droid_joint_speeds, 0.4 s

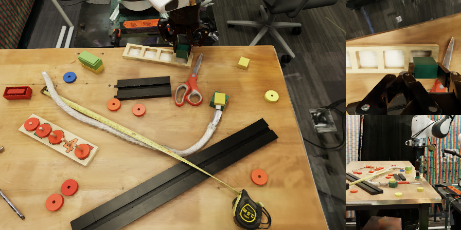R joints 16 -4 5 -146 1 143 34, 420 164 55, 0 0 -100, 23 97 0, 34. Camera 892 125 541, -46 1 -89, 3 100 -1

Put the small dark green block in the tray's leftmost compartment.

[0.00, 0.01, 0.00, 0.00, 0.00, 0.01, 0.00, 1.00]
